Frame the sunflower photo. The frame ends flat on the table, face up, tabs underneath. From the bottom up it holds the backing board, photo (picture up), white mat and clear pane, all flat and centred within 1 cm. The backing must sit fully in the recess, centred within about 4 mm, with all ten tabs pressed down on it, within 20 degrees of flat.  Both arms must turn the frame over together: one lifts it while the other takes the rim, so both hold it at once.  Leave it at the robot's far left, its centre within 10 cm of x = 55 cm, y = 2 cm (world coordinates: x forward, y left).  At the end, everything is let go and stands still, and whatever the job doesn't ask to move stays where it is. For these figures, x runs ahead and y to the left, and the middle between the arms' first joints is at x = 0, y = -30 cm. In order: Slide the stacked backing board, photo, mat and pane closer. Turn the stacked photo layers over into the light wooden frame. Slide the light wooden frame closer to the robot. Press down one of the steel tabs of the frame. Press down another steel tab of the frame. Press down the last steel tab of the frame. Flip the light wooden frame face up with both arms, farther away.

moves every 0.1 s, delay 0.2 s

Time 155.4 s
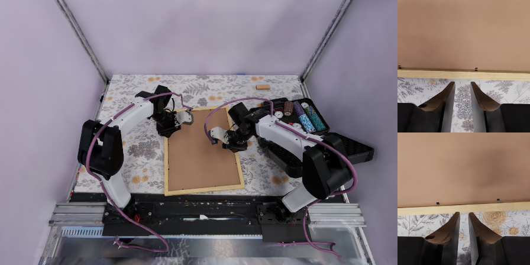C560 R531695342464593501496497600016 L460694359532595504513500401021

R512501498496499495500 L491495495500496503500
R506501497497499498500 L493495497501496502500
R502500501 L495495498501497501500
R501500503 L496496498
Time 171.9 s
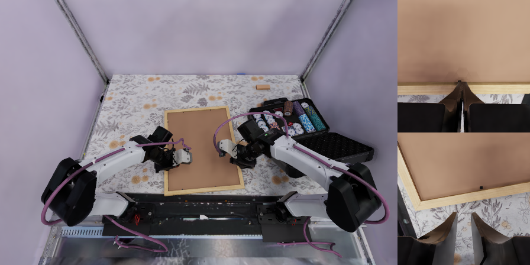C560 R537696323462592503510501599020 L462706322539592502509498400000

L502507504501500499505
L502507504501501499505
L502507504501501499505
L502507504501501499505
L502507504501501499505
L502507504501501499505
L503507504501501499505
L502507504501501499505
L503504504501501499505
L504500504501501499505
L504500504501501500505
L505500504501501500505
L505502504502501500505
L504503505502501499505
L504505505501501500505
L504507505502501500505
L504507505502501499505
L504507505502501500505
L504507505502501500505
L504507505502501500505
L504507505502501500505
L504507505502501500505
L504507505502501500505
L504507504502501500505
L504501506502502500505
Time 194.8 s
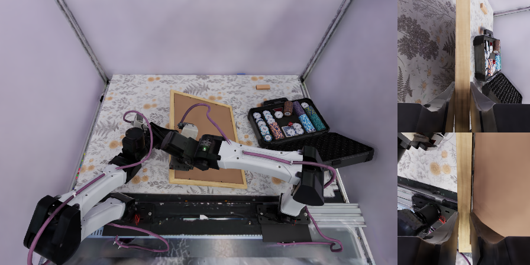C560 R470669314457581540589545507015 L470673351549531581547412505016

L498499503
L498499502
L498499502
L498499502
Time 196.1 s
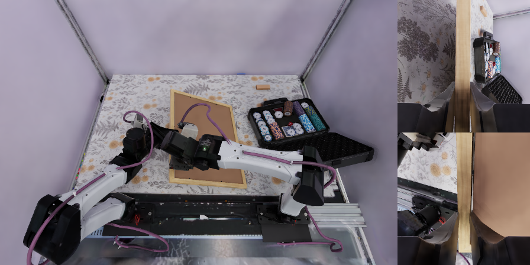C560 R470669314456580540589545506015 L470673352547531582548412506016

R542453499498499522490 L535452500499502522490
R545453499497499523490 L538452501498502524490
R547458499497498524490 L540455501497501525490
R548462499497497524490 L541458500497501525490
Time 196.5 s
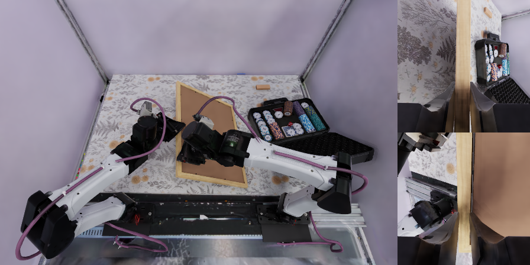C560 R482654316441570541578563505015 L481659354540540582564424506016

R545470498497496522490 L538465499498500523490
R541477496497495519490 L534472498498500521490
R532485495497495516490 L526479498498500517490
R508481497498496517490 L505475500498501518490
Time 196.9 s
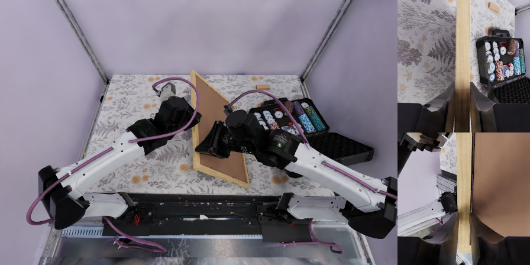C560 R496642317429557541563577503015 L495647355531549582579439506016

R487475499497497519490 L485470502497502520490
R463469503498500521490 L463465503497505522490
R448466505498501522490 L450461504498507521490
R443471507499503518490 L447465506499508518490
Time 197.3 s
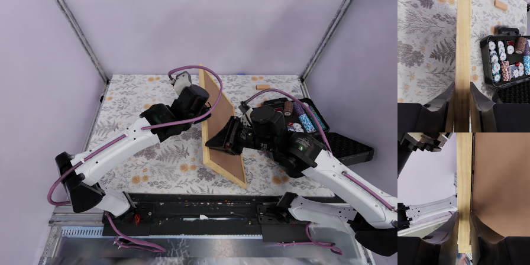C560 R501635318421545542550586501016 L500640356523555581588453506016

R445474509499504516490 L452467507500510514490
R455477508499504513490 L463470506501510510490
R457479508500505513490 L468470506502511508490
R457479509500505512490 L469469507503512507490
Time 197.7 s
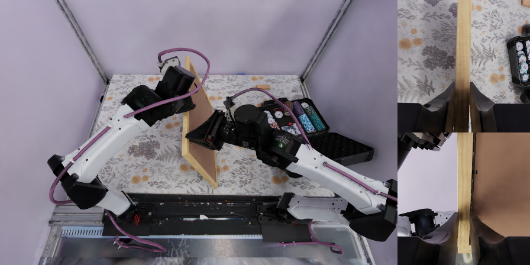C560 R485627321417533544536593499016 L484633359514561578596472505016

R462481508501505511490 L474470507503512505490
R461482510502506511490 L474470509504513505490
R460483511502506511490 L475470510504514505490
R467485510502506510490 L482473509504513503490
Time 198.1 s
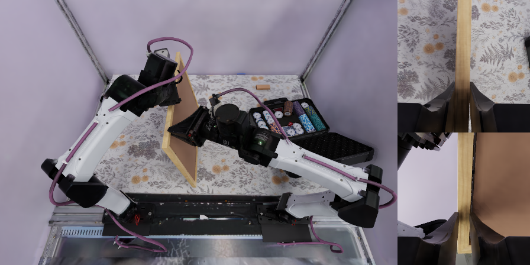C560 R471622324416524549526596496016 L471629362511565576598482501016

R465485512502506510490 L480473510505513504490
R464485512502507510490 L480473511505514504490
R472487510502506508490 L487475508505513502490
R470488511503505509490 L485475509506513502490
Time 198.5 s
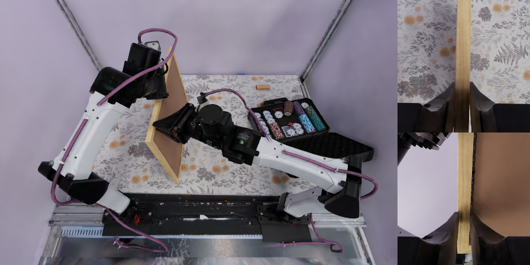C560 R461619327417518553519598496016 L462626365511566574599490495016

R469489512503505509490 L485477510506513502490
R464489515503505510490 L480477513506513503490
R461489517503504511490 L476477515506512504490
R464491516503503511514 L478480514506511504490
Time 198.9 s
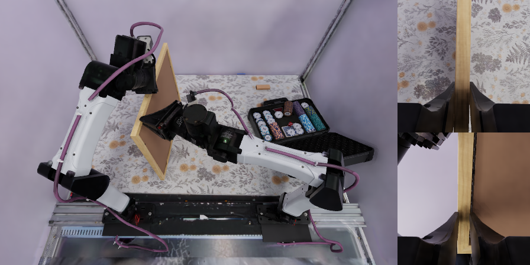C560 R452618330419513557513599496016 L455624368510566574600495492016

R467492516503502510509 L481481514506511504490
R476494510503502510526 L484482513506510503490
R484498506502502508516 L486479512508510501490
R500499499500502507521 L496474509510510498490
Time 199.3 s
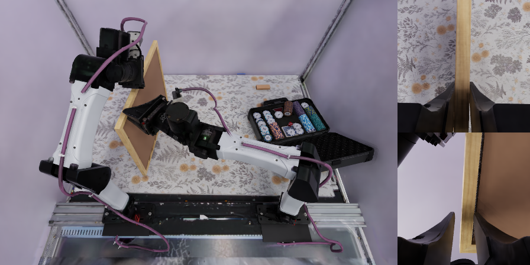C560 R441616334419505558505600499028 L443625372504569573599504490016

R509505496499502503509 L503469506512511496490
R514513497498502500506 L508469505512510496490
R518519497497503497500 L511469505512510495490
R518516498497503498500 L511469505512509495490
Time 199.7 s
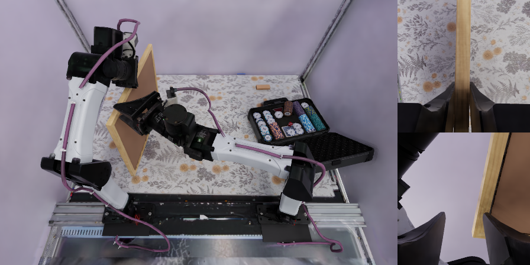C560 R438611332418495557496600503050 L438627374502571571599508489016

R517514498497503498500 L510469505512508495490
R515515499497504497500 L509469505512508495490
R514518500496504496500 L509469506512508495490
R514520501496504496500 L509469506512508495490
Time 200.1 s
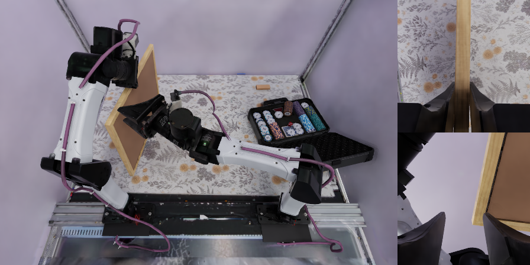C560 R442611329418494556495600503050 L438627374503571570599508487016

R513522502496504496500 L509469506512507495490
R511522504496504496500 L509469506512507495490
R509521505496504496500 L509471505511507495490
R507521506496503496500 L508476504509506495490
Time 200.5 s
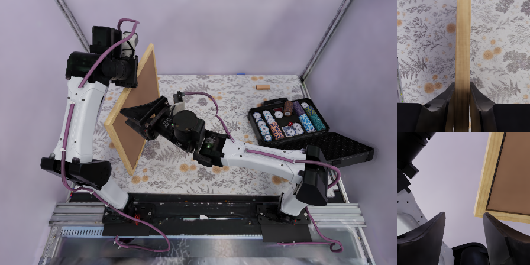C560 R444611327418494557495600503050 L438625375505570572599508486016

R507521506496503496500 L507484502507504496490
R507521506496503496500 L505491500504502497490
R507522506496503495500 L502495498
R506519506496503496500 L500497496
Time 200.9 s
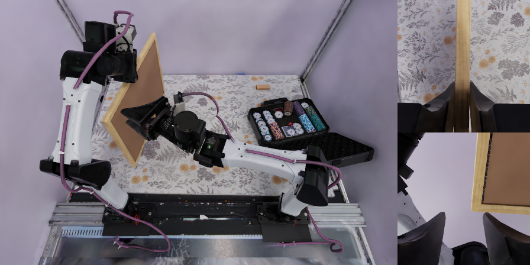C560 R444611327418494557495600503050 L440620377510564576598506482016

R504513506497503497500 L499498496
R503508505497502498500 L499499496
R502506503 L499500497
R501504502 L499502498
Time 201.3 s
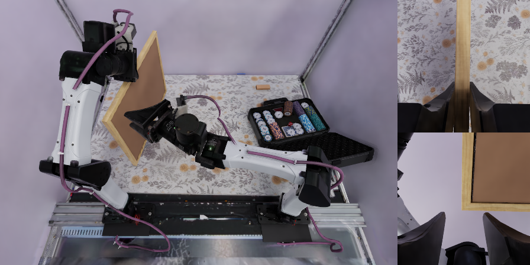C560 R446615328419497558497600501050 L440619376512563577598505481016

R500503500 L500505500
R499502500 L500506502
L500505502
L500503502
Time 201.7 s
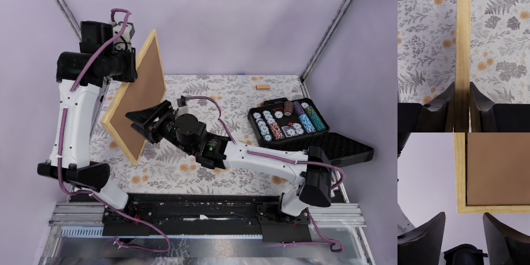C560 R446616328419499559498600500050 L440618375512562577598505481016

R512501491501500500506 L492503506499500502490
R524501482501500500506 L484503511500500504490
R535500475501500500505 L477504515500500505490
R527490480501500503500 L480504515500500505490
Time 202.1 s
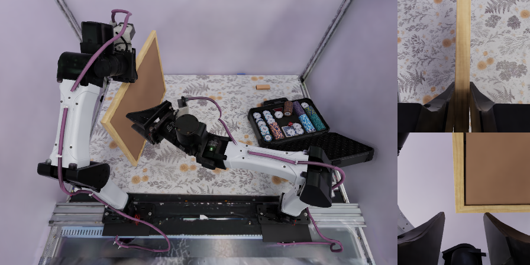C560 R449619327419502559501600499055 L439618376511562577598505482016

R527491482503500501505 L478504521500502506490
R529501486504500498505 L476503527501503506490
R528512489504500494500 L476500527502503506490
R528510493507500490500 L471501530503503507490
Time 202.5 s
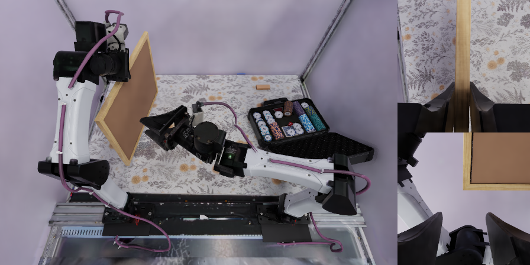C560 R458615322419499559498600500058 L432620378507564577598508484016

R525507498511499486500 L470502531503504507490
R520511501511499484500 L476500529503505506490
R522519504512499480506 L475501533504505507490
R525524507513499477506 L474502534504505507490
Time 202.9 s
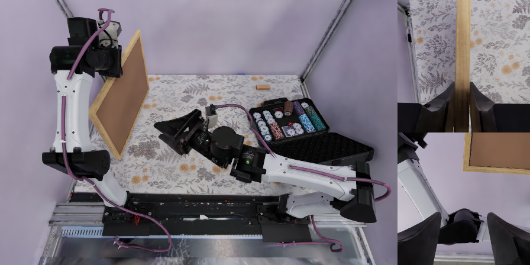C560 R469615319420500560505600507060 L421623387503564577598513485016

R520525507511499479500 L480501529504505506490
R524524507512498478500 L479504529504505508490
R527525507513497476500 L479508529504505511490
R533528509515497472505 L481511527505505513490
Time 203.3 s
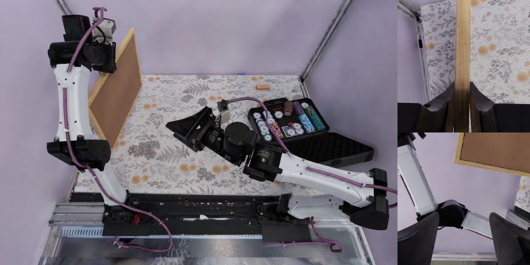C560 R477617321421505561518597515066 L414625394500564577597517485016

R537528509516497471505 L482516526505504515490
R537528508516497470506 L488522521505503516490
R537530508516496470500 L495518511505502517490
R536532509515496469505 L504510503506501517490
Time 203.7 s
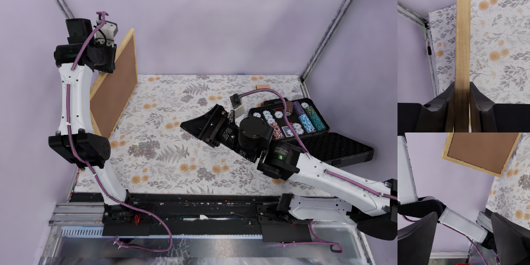C560 R490620325424513564539587529071 L409633402498563578595526482016

R537532510515496469500 L511510497504500517490
R537531509515496469505 L515513497503500517490
R537529509515496469500 L515516497502499517490
R537528509515496470500 L514518497501498517490
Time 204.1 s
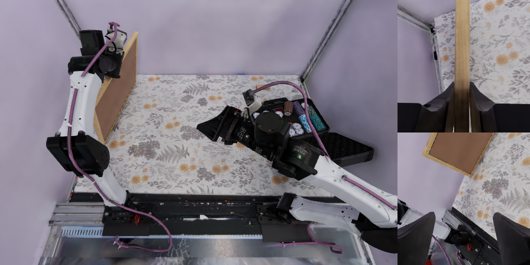C560 R501625328428521566557573539076 L413636402494558581592535482016

R537528509515496470500 L513520497501498517490
R538528510515496470505 L517525495500497519490
R538527510515495470505 L521530493500497521490
R525521508510495477500 L513525493499496518490
